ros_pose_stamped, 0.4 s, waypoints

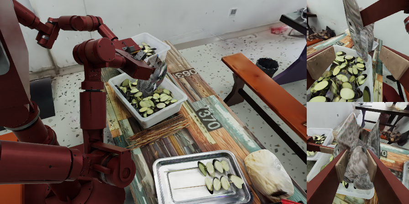R 447 -41 264, 76 29 -58, 35 -94 -1, 27. L 427 31 224, 32 -88 -34, -89 -40 20, 73. Camera 207 -660 751, 27 65 -71, 92 -39 -1
right_pose: {position: {x: 0.4465, y: -0.0413, z: 0.2645}, orientation: {x: -0.874, y: -0.154, z: -0.452, w: 0.084}}
right_gripper: {position: 0.0275}
left_pose: {position: {x: 0.4270, y: 0.0312, z: 0.2236}, orientation: {x: 0.716, y: -0.396, z: 0.434, w: 0.377}}
left_gripper: {position: 0.0732}

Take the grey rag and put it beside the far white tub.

right_pose: {position: {x: 0.4463, y: -0.0410, z: 0.2653}, orientation: {x: -0.874, y: -0.154, z: -0.453, w: 0.084}}
right_gripper: {position: 0.0000}
left_pose: {position: {x: 0.4396, y: -0.0169, z: 0.2098}, orientation: {x: 0.714, y: -0.397, z: 0.437, w: 0.377}}
left_gripper: {position: 0.0740}
